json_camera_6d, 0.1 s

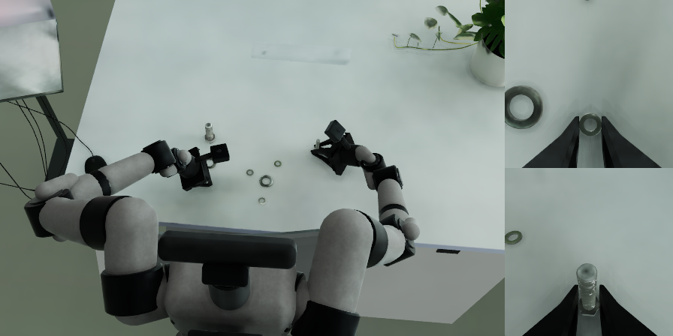R 176 -49 1526, -77 -14 62, 49 -75 45, 17. L -119 33 1475, 42 37 83, 25 83 -50, 18. Camera 1297, 0 -51 -86
{"right": {"position": [0.176, -0.049, 1.526], "rotation": [-0.402, -0.651, -0.644, 0.494, -0.746, 0.446], "gripper": 0.017}, "left": {"position": [-0.119, 0.033, 1.475], "rotation": [0.876, -0.411, -0.254, 0.246, 0.831, -0.499], "gripper": 0.018}}

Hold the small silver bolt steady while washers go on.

{"right": {"position": [0.176, -0.049, 1.526], "rotation": [-0.403, -0.650, -0.644, 0.494, -0.747, 0.445], "gripper": 0.000}, "left": {"position": [-0.120, 0.036, 1.477], "rotation": [0.876, -0.415, -0.245, 0.254, 0.830, -0.497], "gripper": 0.014}}
